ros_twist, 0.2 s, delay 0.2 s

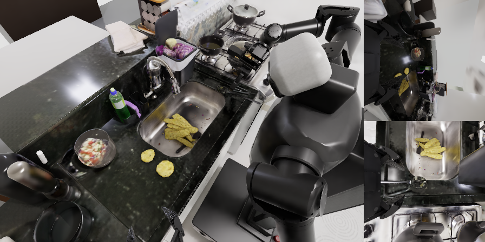R 323 -362 64, 25 0 -97, 1 -100 0, 84. L 265 437 225, 88 -39 -27, -40 -92 1, 92. Camera 125 451 822, 33 -48 -81, -83 -56 -1

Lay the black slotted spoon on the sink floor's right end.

right_twist: {linear: {x: -0.002, y: 0.001, z: -0.057}, angular: {x: -0.02, y: 0.01, z: 0.00}}
right_gripper: {position: 0.037}
left_twist: {linear: {x: 0.000, y: 0.000, z: 0.000}, angular: {x: 0.00, y: 0.00, z: 0.00}}
left_gripper: {position: 0.092}
